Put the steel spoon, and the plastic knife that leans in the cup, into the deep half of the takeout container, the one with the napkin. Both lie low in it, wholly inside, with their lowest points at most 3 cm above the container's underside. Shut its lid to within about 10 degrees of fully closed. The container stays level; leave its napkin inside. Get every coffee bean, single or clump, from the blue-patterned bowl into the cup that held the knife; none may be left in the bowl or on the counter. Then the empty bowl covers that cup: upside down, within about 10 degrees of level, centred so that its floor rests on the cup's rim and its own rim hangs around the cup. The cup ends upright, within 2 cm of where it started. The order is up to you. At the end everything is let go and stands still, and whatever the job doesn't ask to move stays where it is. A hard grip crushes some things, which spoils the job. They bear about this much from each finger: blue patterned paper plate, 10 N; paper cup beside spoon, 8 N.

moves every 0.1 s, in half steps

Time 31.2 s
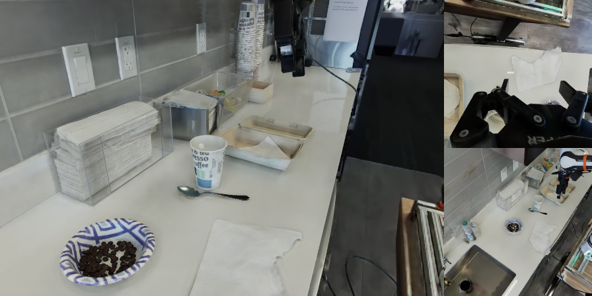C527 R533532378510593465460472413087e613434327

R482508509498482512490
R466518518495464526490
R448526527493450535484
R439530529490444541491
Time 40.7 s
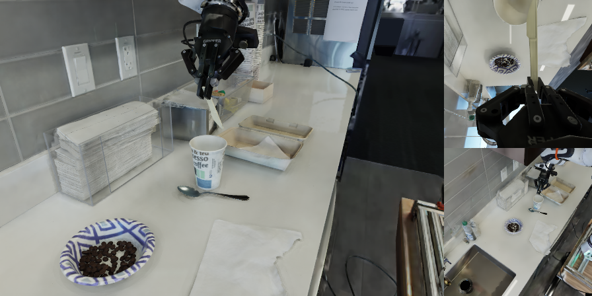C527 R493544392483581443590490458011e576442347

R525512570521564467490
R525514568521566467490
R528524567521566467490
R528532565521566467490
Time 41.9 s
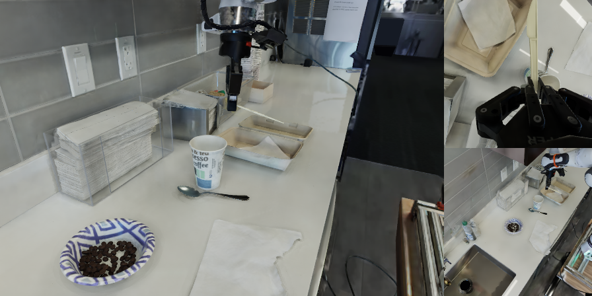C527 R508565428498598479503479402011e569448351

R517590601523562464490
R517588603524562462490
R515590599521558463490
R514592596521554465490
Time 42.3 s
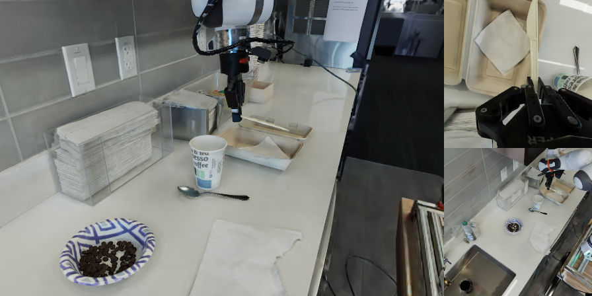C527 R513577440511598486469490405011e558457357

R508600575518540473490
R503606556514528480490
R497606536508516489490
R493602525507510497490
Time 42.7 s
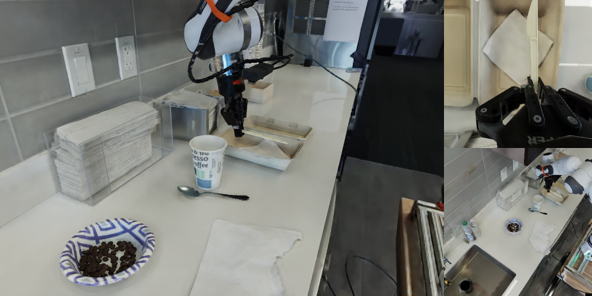C527 R516591447521597489456499410011e550468361

R488588520506506503490
R485576515503504505490
R481554513503504507490
R480538510503504507490
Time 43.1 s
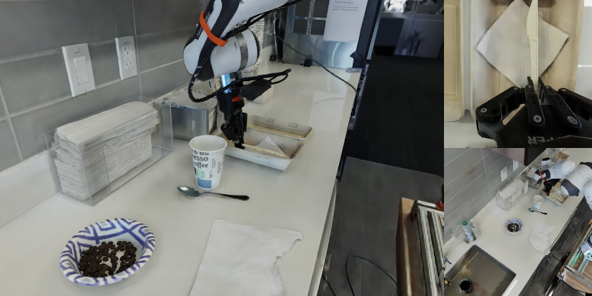C527 R516602448523597489455501411011e546475364

R480522510504504509490
R480512508504502509490
R480508506502502509517
R483508505502502509517
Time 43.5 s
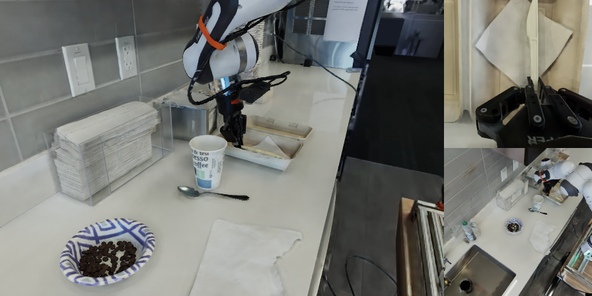C527 R516603449523597490455501411012e546476364

R483508505502502509516
R485508503502502509514
R487506502501502506506
R494504501
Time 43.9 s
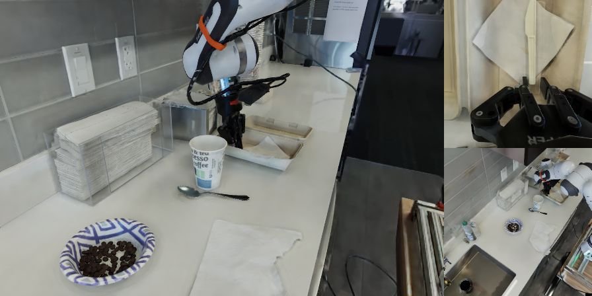C527 R514604449521597490455500411027e546476365

hold
hold
hold
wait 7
R496448497
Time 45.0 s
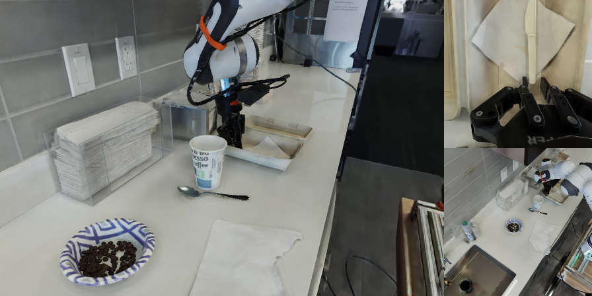C527 R514604449520598490454500411028e547475365

R493400497502498502500
R508376461504490513500
R530370420506482522500
R558388371506472532500
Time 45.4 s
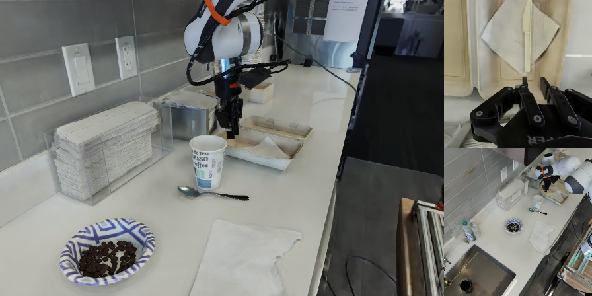C527 R511590448512599494457500410028e552465360

R577410334508464540500
R578436307510462543500
R573450294510460545500
R546470285508460544500
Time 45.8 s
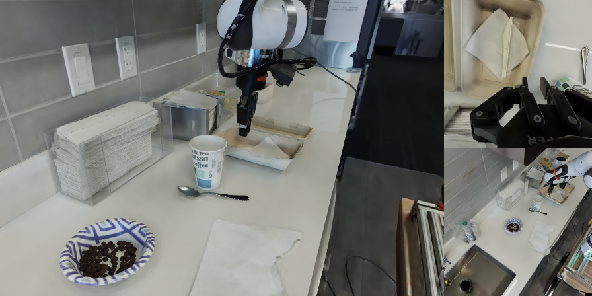C527 R518581428492600501473499404028e571445348

R522484282507462546500
R502504301508466542500
R492520321509468536500
R484546373510476524500
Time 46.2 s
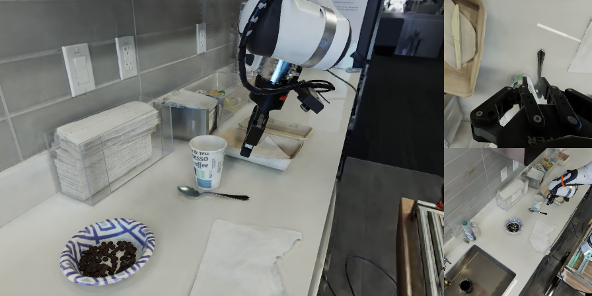C527 R515581400470595501487497401028e584438339

R477570418508482514500
R476580465507488503500
R478588498507490497500
R480576517507494495500
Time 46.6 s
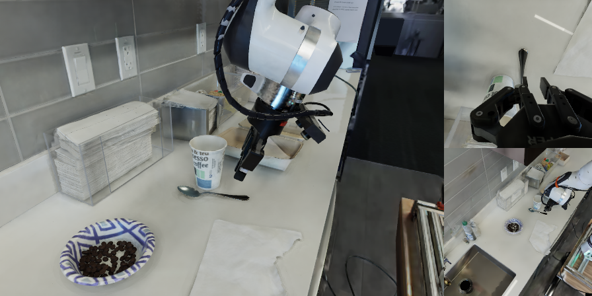C527 R511589391464593500492497400028e577440338

R483562523507494495500
R490542522507496495500
R497526518505496497500
R501514515
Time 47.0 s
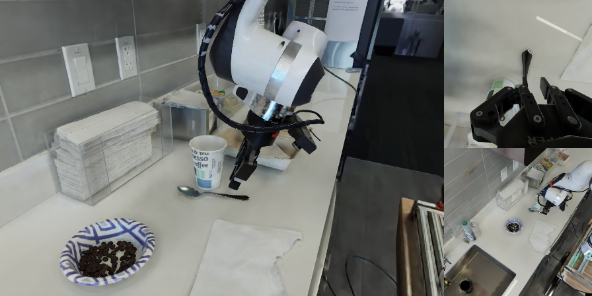C527 R509595392465594501493498400028e569444340

R504508513
R506506511
R506506511
R506508509
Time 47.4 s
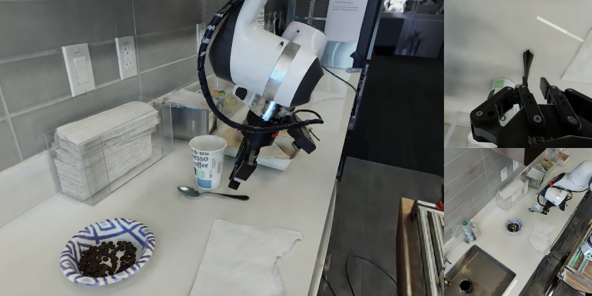C527 R509595393465594501494499400028e569444340

R504506509
R503506507
R501502504
hold
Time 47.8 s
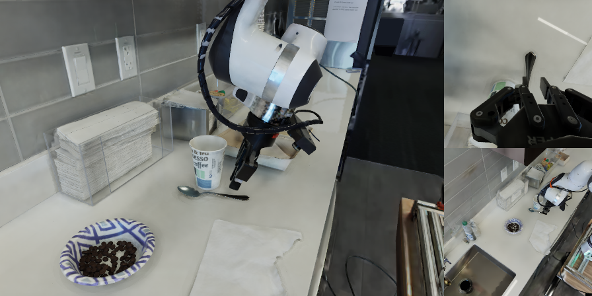C527 R510596394466594502494500400028e568445340

hold
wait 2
R494518501
R487538504
R485546503
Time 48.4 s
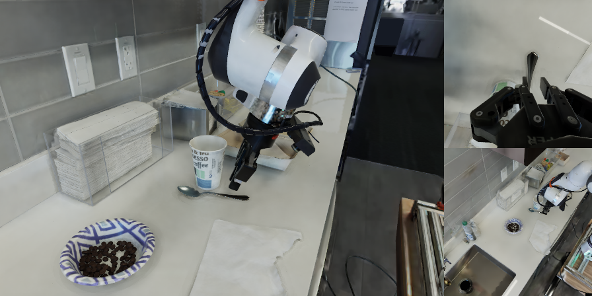C527 R509597394465594502494500400028e567445341

R484548501
R482540497
R483530495
R485522495
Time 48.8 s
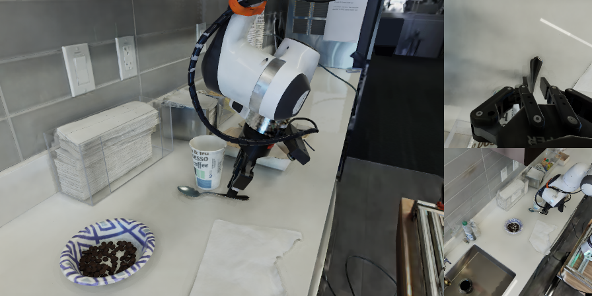C527 R508603395467594503494501400028e561449342

R487516493
R489512494
R489510492
R489506492
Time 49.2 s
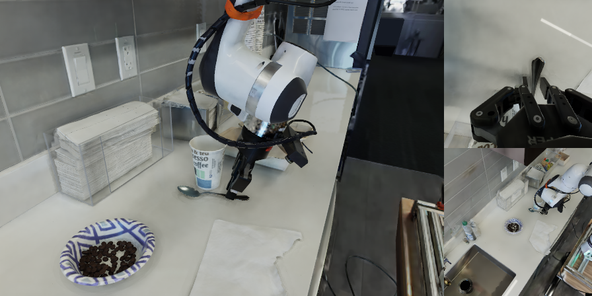C527 R508604396467594504494502400028e559450342

R490504490
R492504490497498504472
R492504490497498504472
R493504493498500502475
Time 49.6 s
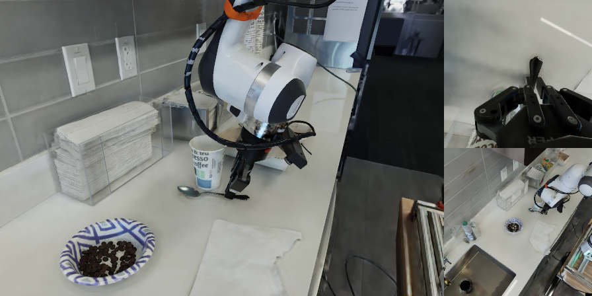C527 R507605395466594503494502400014e559451342

R495502495498500502485
R496502497498500502487
R498502498498500500487
R500502498498500500487
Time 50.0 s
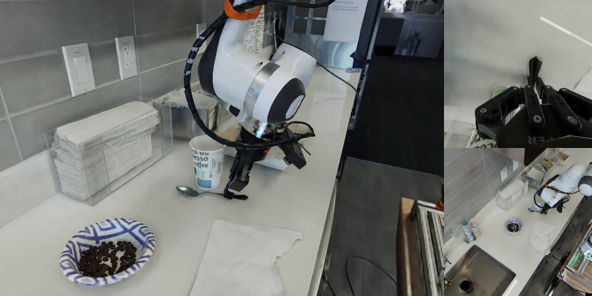C527 R506605395466594503494501400013e559451343

hold
R501502496
R501502496
R501502496
R501490494
R502480490
R504446478
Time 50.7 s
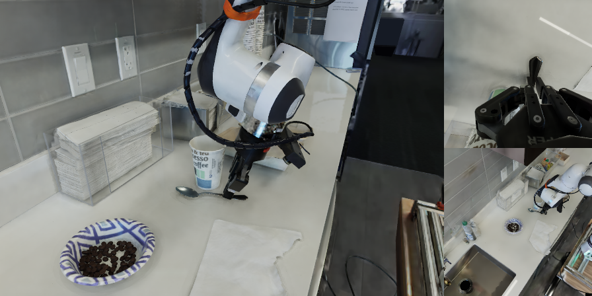C527 R506605395466594502495500400013e559451343

R505412466
R507368454
R510334447
R515360456503504505490
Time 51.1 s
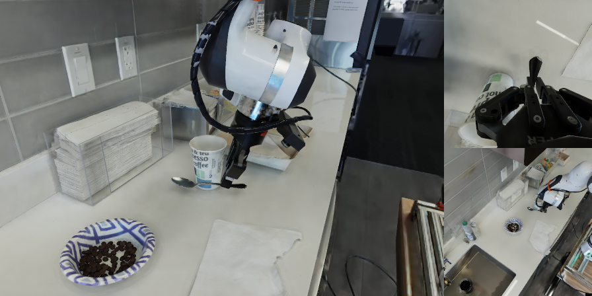C527 R504592391469595501497500400013e569444339

R521352457502506509490
R528350463501506506490
R528382473501506506490
R521414474500506508490e624472479
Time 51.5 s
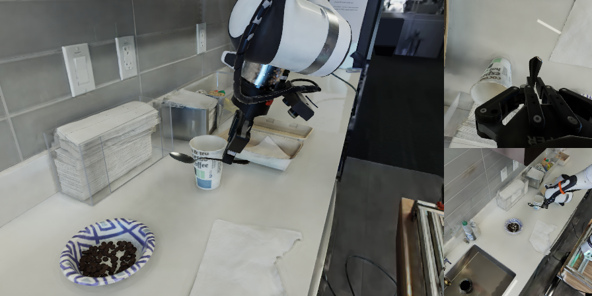C527 R505578389469595503496502400013e586437336

R521446476497506507490
R518472481497504506490
R513484486
R508488489
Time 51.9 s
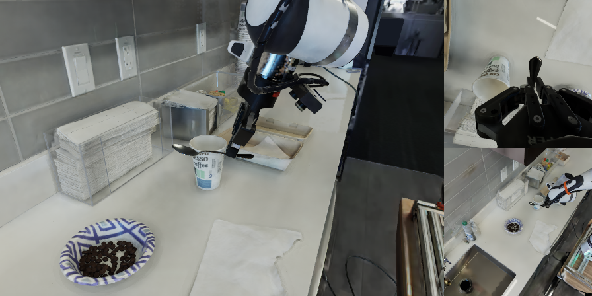C527 R507573387467594503495501400013e594435334

R506486491
R505486493
R503486494
R503490496
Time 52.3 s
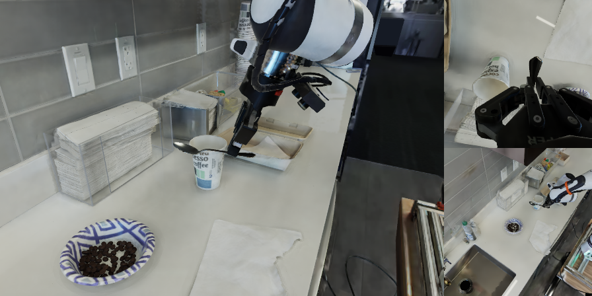C527 R508571386466594503494501400013e596435334

R501494496
R499500496
R496502497
R496504497
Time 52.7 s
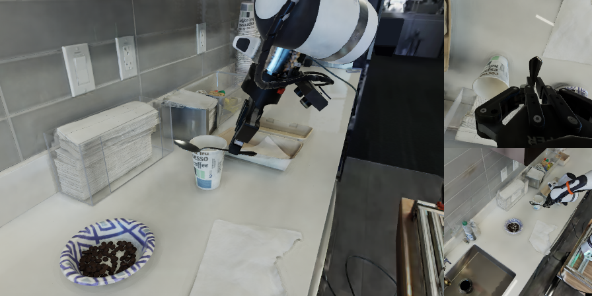C527 R508570386465594502494500400013e598434334

R496504499
R498504502
R499504504
R499504504
R499504504
R497504504
R497504504
R525502552500512498490
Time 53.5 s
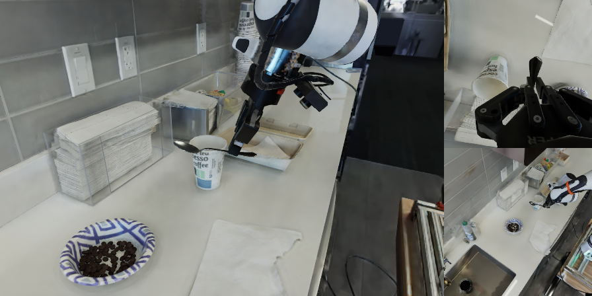C527 R508571386465594502494500400013e598434334

R550500601500526498490
R574500645500534500490
R585500669500540500490
R587510672500536500490
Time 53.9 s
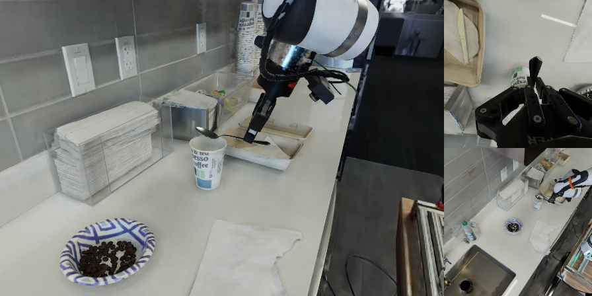C527 R519571404467594508476500403013e597435337

R579520670500532500490
R573538667500526498490
R567552668502522498490
R564566665503520496490
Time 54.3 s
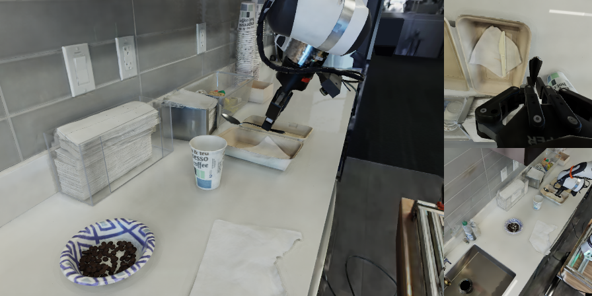C527 R531574427467594513461499408013e589438343

R562576663503518496490
R544592629501512496490
R528604597501508496490
R509610559
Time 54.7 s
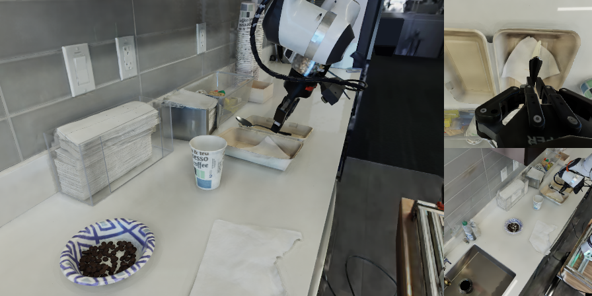C527 R540585444470594516453500412013e575445353

R496612532
R490598518
R493584515
R497558518
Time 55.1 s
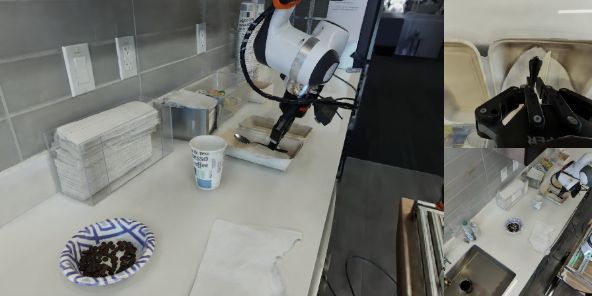C527 R539599445471595514453499412013e566453360

R499540518
R499522516
R499512514
R500506510504500503515
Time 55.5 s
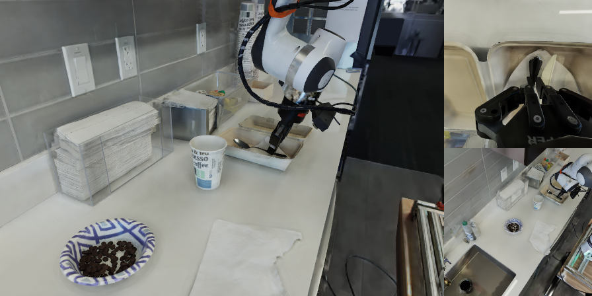C527 R539602446471595515453499412013e564456362

R500504508504500503515
R500504508504500503515
R501506506504498503507
R503506507
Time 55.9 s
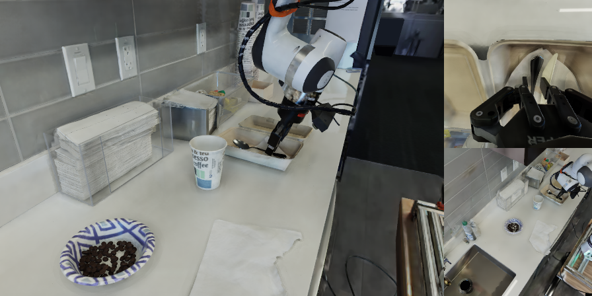C527 R538602447470594515454499411028e564456363

R505504505
R505502505
hold
hold
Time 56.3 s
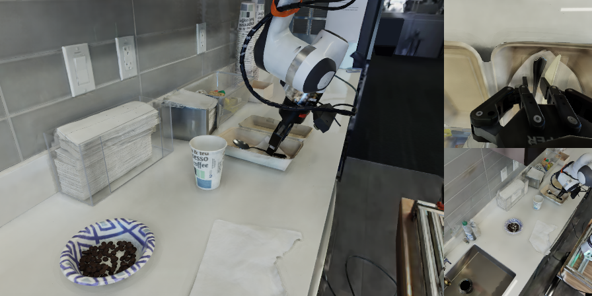C527 R539602447469594516454500411028e565456364

hold
hold
hold
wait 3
R500450500
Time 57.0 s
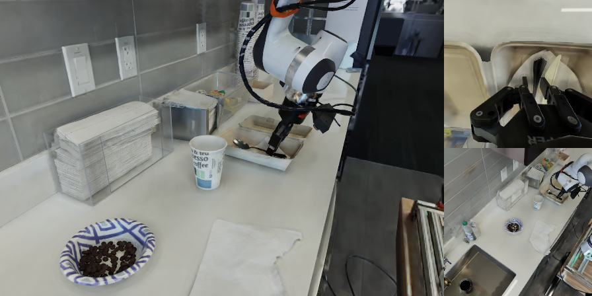C527 R539603447470594516454500411028e565455363

R500398500
R513374515492502500500
R526364521483502505500
R557400540464502509500
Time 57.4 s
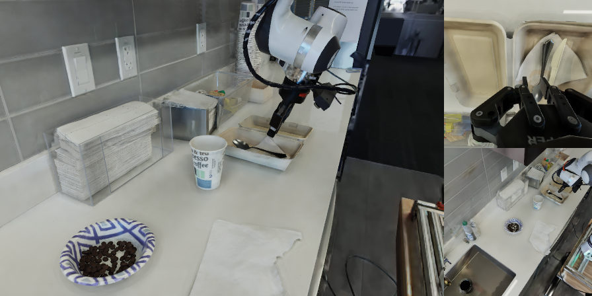C527 R540589454471595515455500411028e570451361

R589440564449500510500
R608472592442500507500
R620494615438500502500
R618512625437498498500
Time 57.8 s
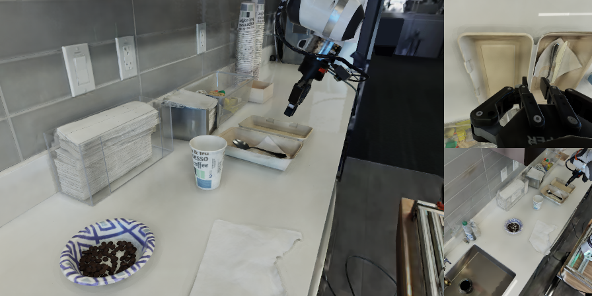C527 R555579467463593492457475413028e576455371

R605524622438496496500
R576532592451496492500
R560534589457494492500
R549526585461494492500
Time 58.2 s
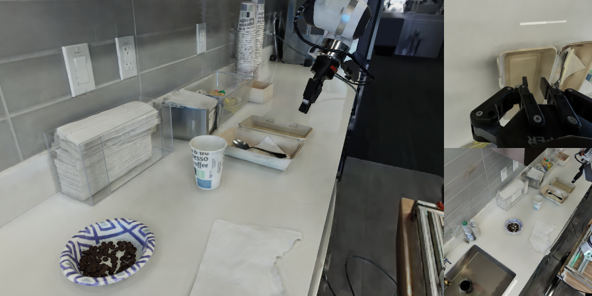C527 R567583481461588472459456420028e581475391

R537518560465494491500
R536532548475496491500
R525538538484496489500
R517536520488498489500
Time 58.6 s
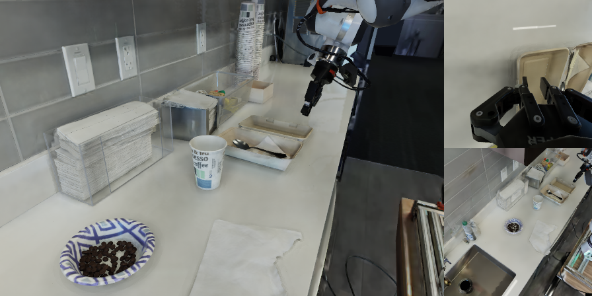C527 R571589488461585464461450423028e588491401

R513532507488498489500
R513516498490500490500
R513502494489502492500
R514492491489502492500
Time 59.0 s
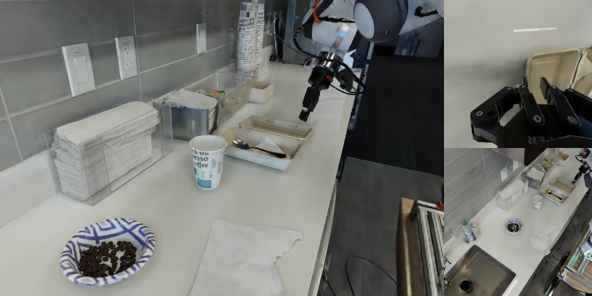C527 R571593490463585463462450423028e589497403

R514486491489502492500
R514486489489504492500
R517488487489504492500
R514492491491502494500
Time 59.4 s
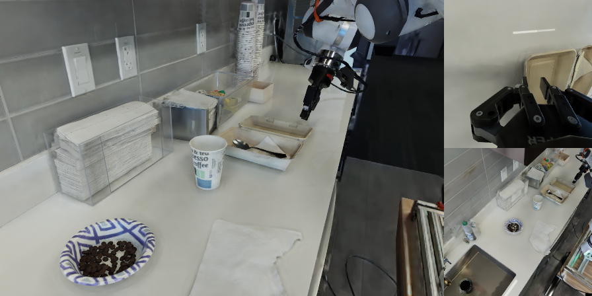C527 R572592489464585461460448424028e590497403

R509496494494502497500
R505500497
hold
hold
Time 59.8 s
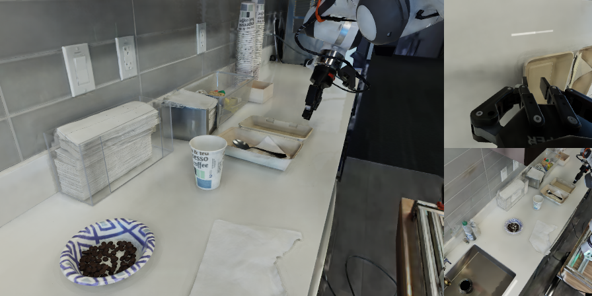C527 R573592489465585460459447426028e591498403

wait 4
R498516500
R496530499
R496530501
R494536499
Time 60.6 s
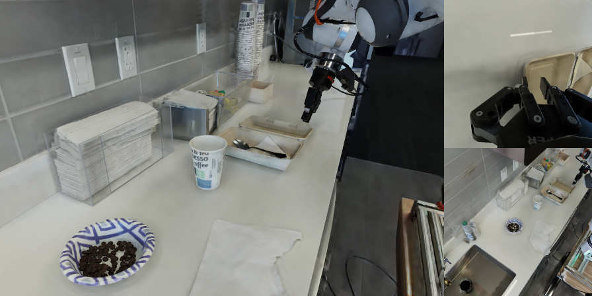C527 R572594488465584458459446426028e591499403

R494536501
R493532505
R493530505
R491528502
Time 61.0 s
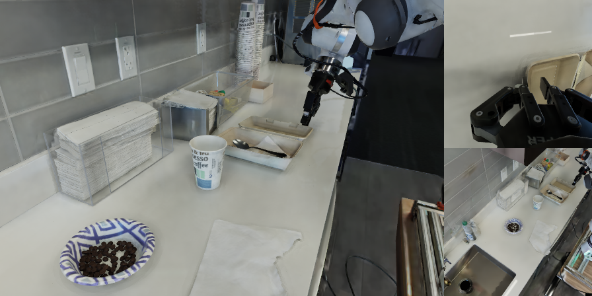C527 R572596487465584458459446426028e590500404

R490530500
R490534498
R489536494
R487538493
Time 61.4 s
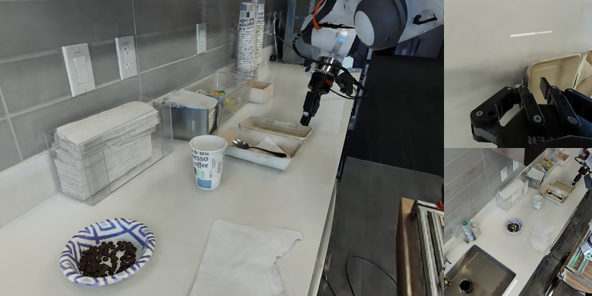C527 R572597487465584458459446426028e590501404

R487540491
R489536494
R493524497
R496514501
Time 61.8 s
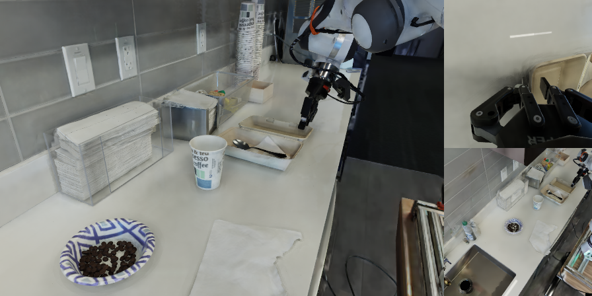C527 R570601486466584458459446427028e589502404

R497508504
R499506504
R499506504
R498506500504498501472
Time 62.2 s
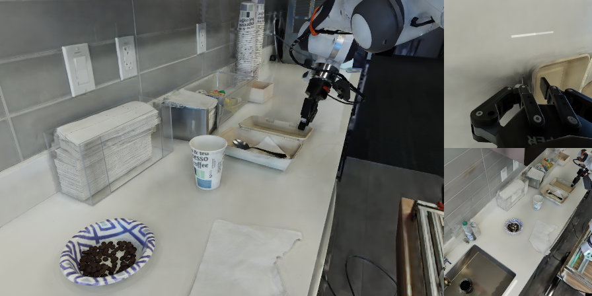C527 R571602486466584459458447426026e589502404

R496502497504498503472
R496496497502498502476
R498492498502500502485
R500490498500500500492
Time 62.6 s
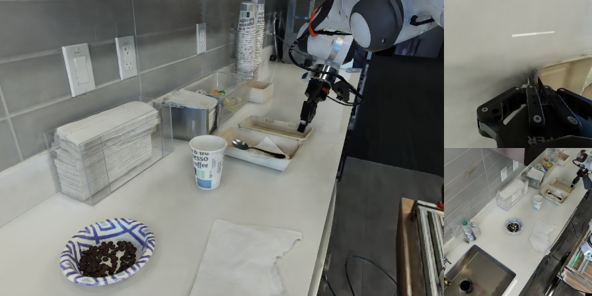C527 R570603486465585459459448425007e588501403

R502492500500500500492
R502496500500500500493
hold
hold
